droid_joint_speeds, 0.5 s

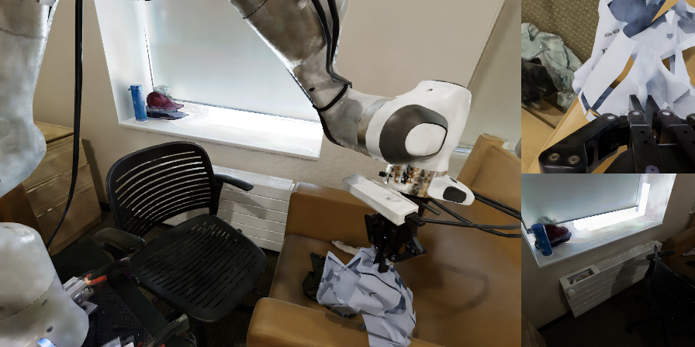R joints -43 29 5 -103 -11 126 0, 476 -413 134, -16 -5 -99, 53 84 -12, 9. Camera 22 -429 526, 70 52 -48, 62 -78 7

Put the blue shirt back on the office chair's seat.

[0.16, -0.42, 0.11, -0.42, 0.05, -0.02, 0.25, 1.00]
